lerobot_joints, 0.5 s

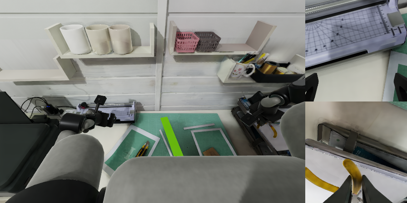R joints -12 111 -25 -130 -18 4 -66, 363 -446 204, -8 -32 -94, 93 31 -18, 11. L joints 29 38 28 -144 25 67 -23, 446 301 143, 64 -17 -75, -25 -97 1, 90. Torso joints 702. Base. Camera 62 60 656, 70 -1 -71, -1 -100 0
{"right_j1.pos": -12.2, "right_j2.pos": 110.9, "right_j3.pos": -24.7, "right_j4.pos": -130.0, "right_j5.pos": -18.1, "right_j6.pos": 4.4, "right_j7.pos": -66.0, "right_grip.pos": 13, "left_j1.pos": 29.0, "left_j2.pos": 37.8, "left_j3.pos": 28.1, "left_j4.pos": -143.9, "left_j5.pos": 24.7, "left_j6.pos": 67.0, "left_j7.pos": -23.0, "left_grip.pos": 100, "t1.pos": 702.5, "forward.pos": 0.0, "left.pos": 0.0, "turn_left.pos": 0.0}

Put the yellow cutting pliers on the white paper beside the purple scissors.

{"right_j1.pos": -8.6, "right_j2.pos": 101.1, "right_j3.pos": -17.0, "right_j4.pos": -103.3, "right_j5.pos": -8.7, "right_j6.pos": 9.8, "right_j7.pos": -75.2, "right_grip.pos": 0, "left_j1.pos": 29.0, "left_j2.pos": 37.8, "left_j3.pos": 28.1, "left_j4.pos": -143.9, "left_j5.pos": 24.7, "left_j6.pos": 67.0, "left_j7.pos": -23.0, "left_grip.pos": 99, "t1.pos": 702.5, "forward.pos": 0.0, "left.pos": -0.1, "turn_left.pos": 0.0}
